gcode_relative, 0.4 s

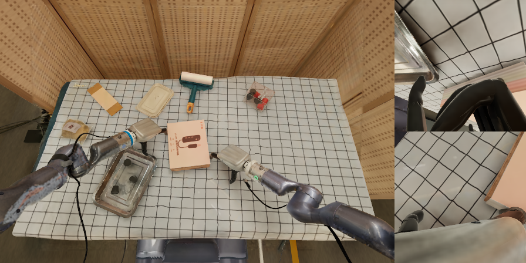R 391 -118 37, -36 32 -88, 79 60 -10, 106, tips -3 66 143, -4 161 140, -23 81 103, -33 82 79, -50 83 72. L 492 159 40, -36 -36 -86, 83 -54 -11, 103, tips 23 64 141, 30 156 143, 35 78 87, 45 82 70, 57 85 57. Camera 265 -19 748, 37 1 -93, 2 -100 0

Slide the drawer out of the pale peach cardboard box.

T1 G91 G1 X0.2 Y-4.8 Z21.4 A-1.1 B-1.9 C3.0 S106.0
T2 G91 G1 X-1.8 Y4.0 Z23.4 A0.3 B-0.6 C-1.3 S103.0
